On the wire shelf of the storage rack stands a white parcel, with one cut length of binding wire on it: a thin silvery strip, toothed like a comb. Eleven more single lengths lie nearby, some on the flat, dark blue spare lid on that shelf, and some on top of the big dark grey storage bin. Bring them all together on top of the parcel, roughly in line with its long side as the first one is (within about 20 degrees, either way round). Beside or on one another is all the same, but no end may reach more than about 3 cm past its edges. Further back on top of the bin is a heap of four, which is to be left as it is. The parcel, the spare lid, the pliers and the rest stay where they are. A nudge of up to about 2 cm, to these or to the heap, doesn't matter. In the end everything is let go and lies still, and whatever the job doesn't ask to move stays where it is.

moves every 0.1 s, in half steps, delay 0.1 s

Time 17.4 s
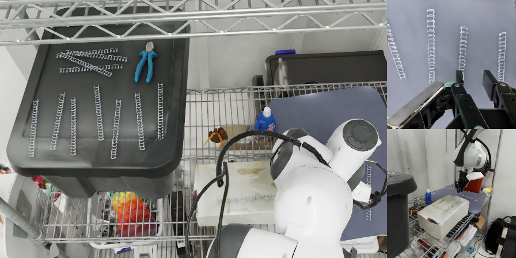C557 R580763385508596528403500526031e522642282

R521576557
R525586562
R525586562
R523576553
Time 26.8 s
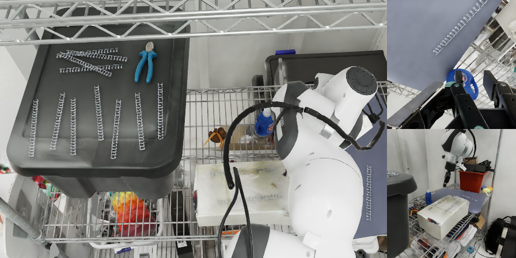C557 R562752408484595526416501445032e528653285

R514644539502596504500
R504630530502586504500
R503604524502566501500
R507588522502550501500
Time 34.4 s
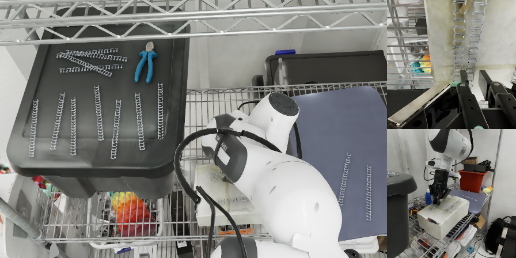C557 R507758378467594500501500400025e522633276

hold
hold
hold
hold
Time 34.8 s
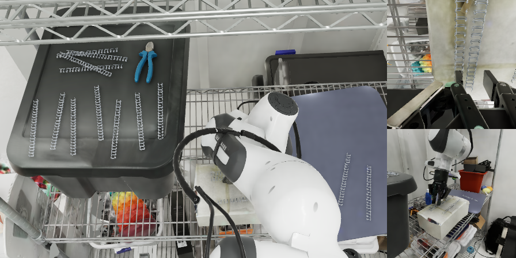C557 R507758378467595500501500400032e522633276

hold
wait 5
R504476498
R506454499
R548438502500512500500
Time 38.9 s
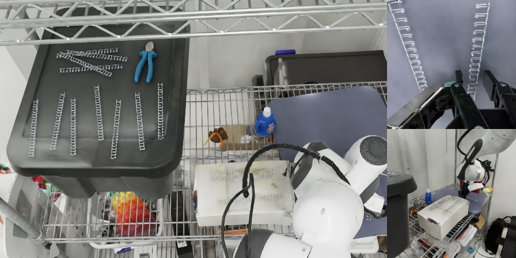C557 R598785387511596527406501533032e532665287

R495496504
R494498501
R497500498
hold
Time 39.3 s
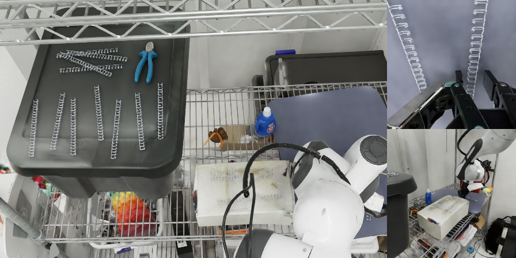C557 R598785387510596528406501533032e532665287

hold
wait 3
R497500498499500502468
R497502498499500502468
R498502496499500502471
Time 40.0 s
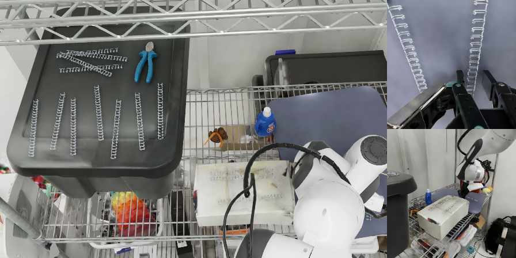C557 R598785387510596528406500533024e532665287

R500502497499500502481
R500502497499500502488
R500502497499500502488
R497478498499500502488
R497456498
R488414496500486500490
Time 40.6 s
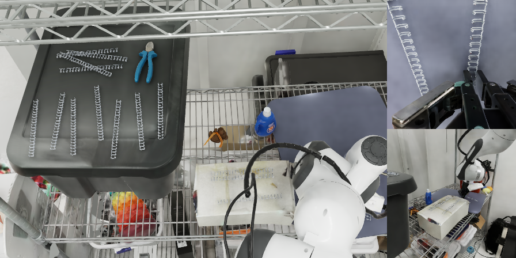C557 R598784388510595528406500534012e532664287

R476378493497474500490
R449350481496450502490
R428334471494432501490
R392348458494414501490
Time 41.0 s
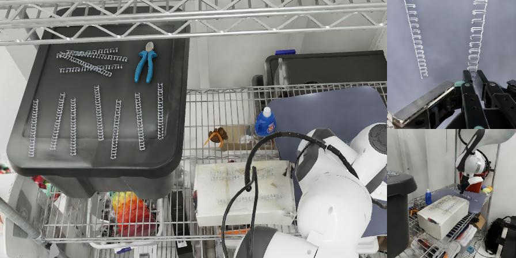C557 R595769390506595531402500521012e532655284

R366370447494402498490
R342410439494396498490
R328442435493392495490
R325470432495392494490
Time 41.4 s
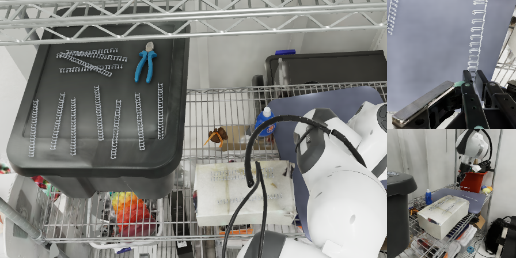C557 R576750388490595531403499474012e530638276

R327484433495392494490
R333492435497392493490
R339492437497392493490
R355492442497392493490
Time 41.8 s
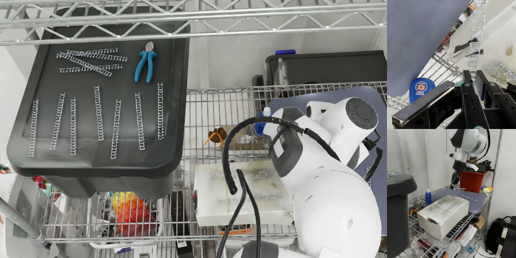C557 R547748383476595521431499428012e527630271

R370494445497392493490
R394502452500404493490
R414512459500416493490
R443528467499436494490
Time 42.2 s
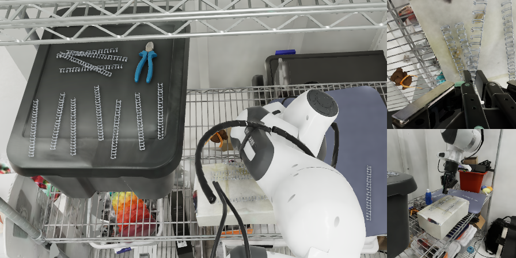C557 R524748377469595507476500403012e524628271

R466540476499452494490
R489546485499470494490
R504548491499484494490
R512540496499490494490
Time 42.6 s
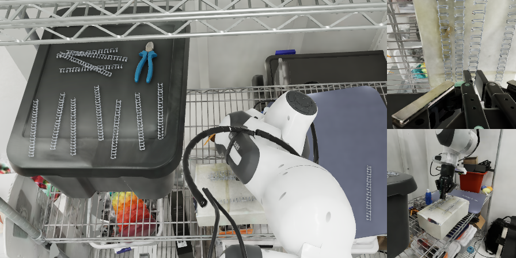C557 R516753374468595500498500400012e523629272

R516532502502494494490
R517520507502496494490
R519514511505496493490
R519510511505496493490
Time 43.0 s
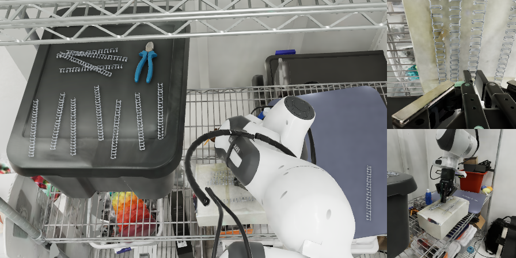C557 R515756372468595498500498400012e524630273

R521508512505496493490
R519508511503498492490
R519508511503498492490
R517508510502498494490
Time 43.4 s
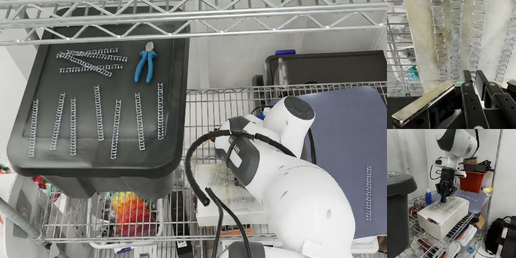C557 R516757373469595499501499400012e524630273

R511506508
R505504506
R501502506
hold
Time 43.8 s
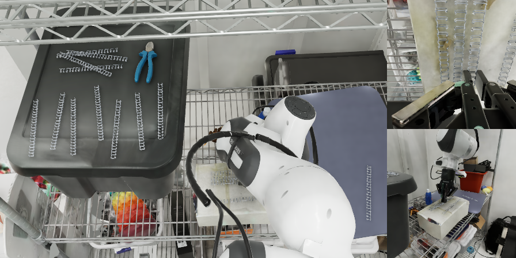C557 R518757373471596499502500400012e524631274

hold
hold
hold
hold
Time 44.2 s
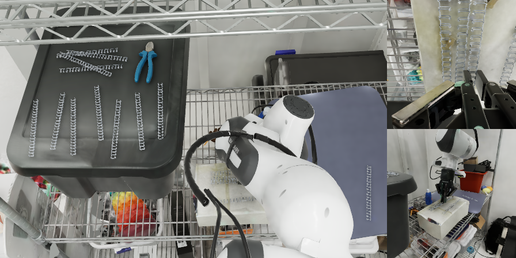C557 R518758374471596499502500400012e524631274

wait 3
R500500497500500500520
R500498497500500500520
R500498497500500500520
R500500497500500500511
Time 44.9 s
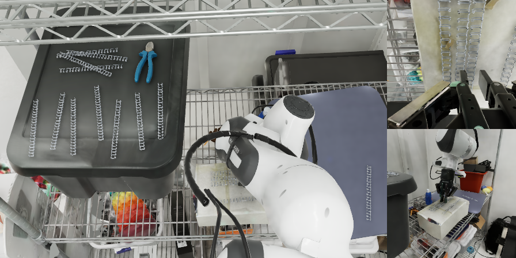C557 R518758374471596499502500400025e524631274

hold
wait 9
R503474500
R507450500
R547434499500512500500
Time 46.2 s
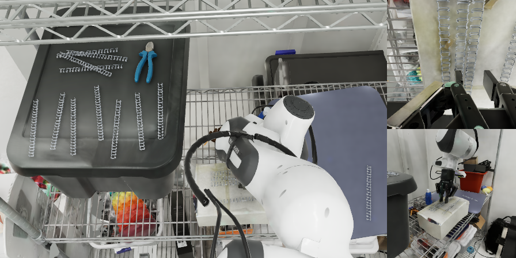C557 R518757374471596499502500400032e524631273

R587424495499524502500
R633440492498546503500
R663460491497564505500
R676478494497580508500
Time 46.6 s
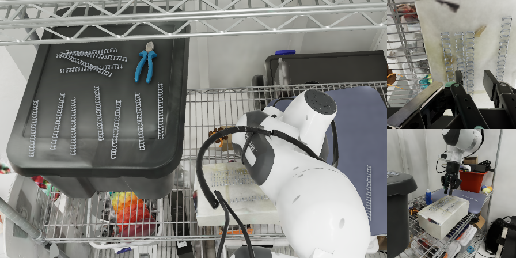C557 R533749374474596505489502401032e526628270

R674490500499590509500
R671500511500596507500
R668508519503598507500
R666526525504600505500
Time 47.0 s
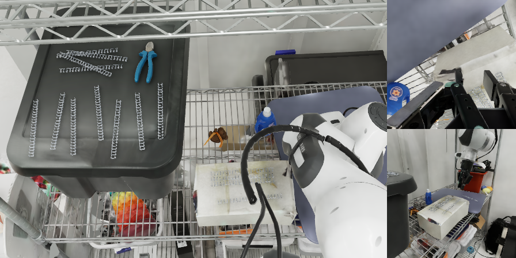C557 R562747371478596514447500415032e532628266

R668542526504600505500
R664568528504600505500
R660586530504600505500
R641604533504602505500
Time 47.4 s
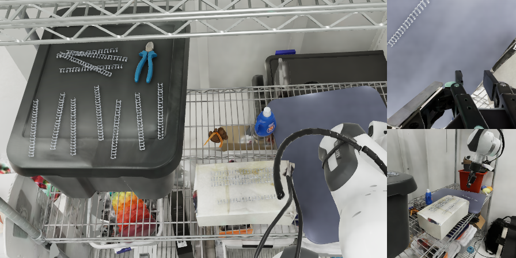C557 R589753370488596524412501452032e537634268

R624614536505600503500
R593612541505590503500
R571608545504578501500
R546594545504560501500
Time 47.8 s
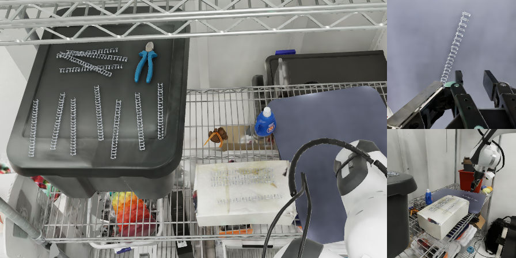C557 R607768370500596527400500499032e541646274

R533582543504544501500
R521566539504526501500
R515554535504516501500
R512540531504508501500
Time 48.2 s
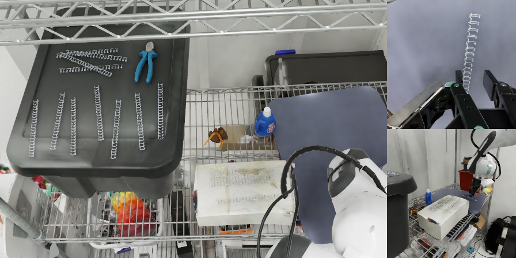C557 R611780372506596527402500520032e541657279

R508530527504506501500
R505520523504504501500
R504512522
R503508520
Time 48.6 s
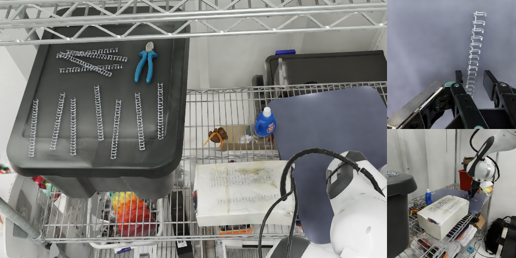C557 R612784374506596527402501521032e542661280

R502506518
R500508517
R500508514
R499510512
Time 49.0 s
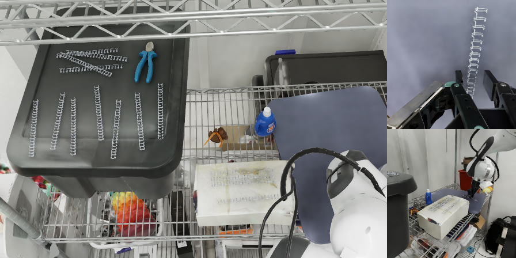C557 R613784375506596528402500522032e542662281

R499508509
R500504507
hold
hold
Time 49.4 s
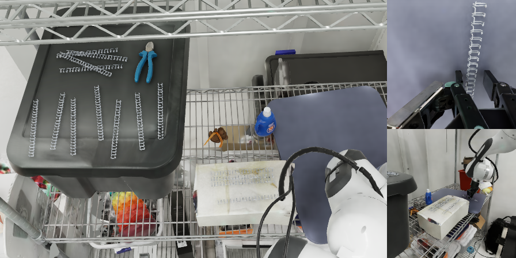C557 R613785376507596529403500523032e542664281

hold
R499498494
R498500496
R496500495
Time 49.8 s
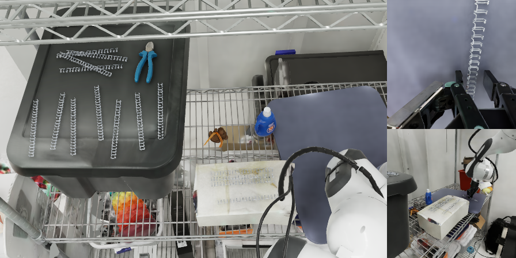C557 R613785376507596529403500523032e541665282

R496500495
R496500495
R496500495
R496500495
R496502495499500502468
R496502495499500502468
R498502496499500502471
R498500499500500500481
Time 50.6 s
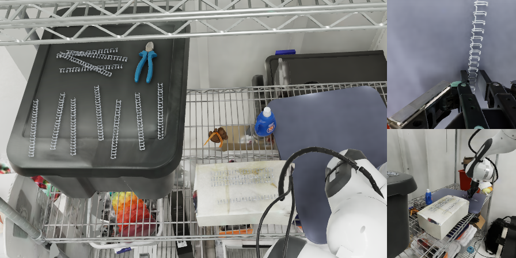C557 R613785376507596528403500523015e541664282

R498500499500500500488
R498498499500500500488
R498474499500500500488
R498450499
R477410498500488500490
R456374493500478500490
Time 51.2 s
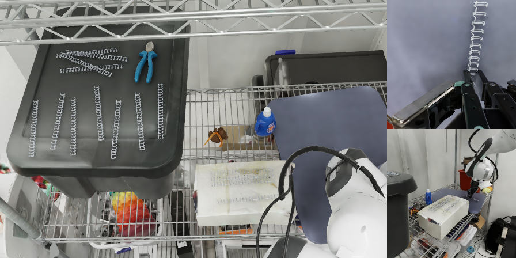C557 R613783377507596529403500523012e541662281

R412354486497454500490
R375348480497436500490
R343364472496416499490
R325380464497406498490
